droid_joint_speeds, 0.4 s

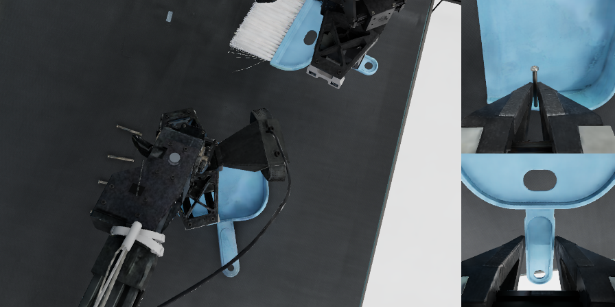R joints 40 -7 40 6 53 139, -194 -253 93, -9 2 -100, -24 -97 0, 24. L joints -4 37 -15 0 70 57, -36 -30 42, 1 4 -100, -48 88 3, 2. Camera -109 8 693, 5 -13 -99, -96 -27 -1

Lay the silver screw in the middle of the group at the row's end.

[0.00, 0.00, 0.00, 0.00, 0.00, 0.00, 1.00, 0.00, 0.01, -0.01, 0.01, 0.01, 0.00, 1.00]
